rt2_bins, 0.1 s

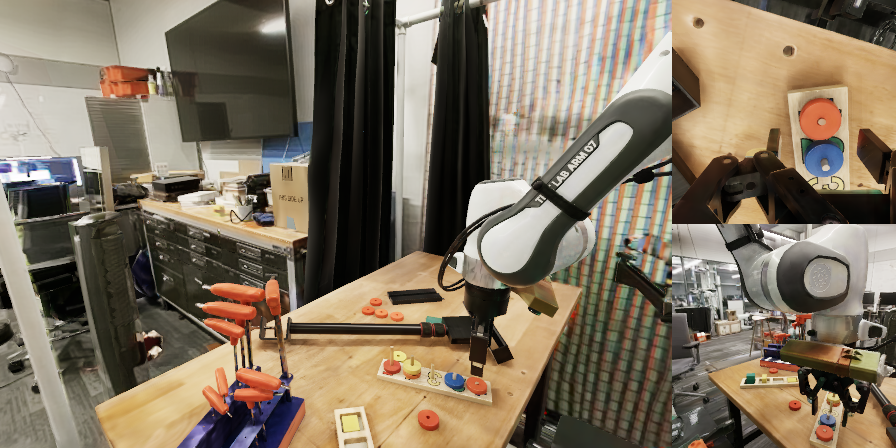R 330 -109 65, 0 0 -100, -29 96 0, 55. Camera 135 456 475, 69 -68 -24, -71 -70 -3

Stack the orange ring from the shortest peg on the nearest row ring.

0 128 128 123 128 128 128 81
